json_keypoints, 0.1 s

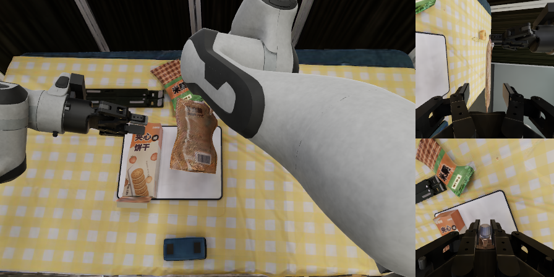R 571 -44 200, -3 27 -96, -35 -90 -24, 16. L 486 133 230, 1 -95 -32, 1 -32 95, 50. Camera 207 -50 858, 37 3 -93, 4 -100 -2
{"right": {"points": [574.2, -75.8, 315.5, 577.1, -27.5, 204.2, 564.4, -60.0, 195.6]}, "left": {"points": [484.8, 246.3, 268.7, 486.8, 121.5, 263.1, 485.9, 144.1, 196.7]}}

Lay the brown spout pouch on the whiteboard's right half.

{"right": {"points": [575.6, -72.9, 317.2, 574.5, -31.1, 204.3, 567.7, -49.3, 199.4]}, "left": {"points": [479.1, 218.6, 255.6, 481.4, 93.6, 257.7, 480.9, 112.3, 189.8]}}
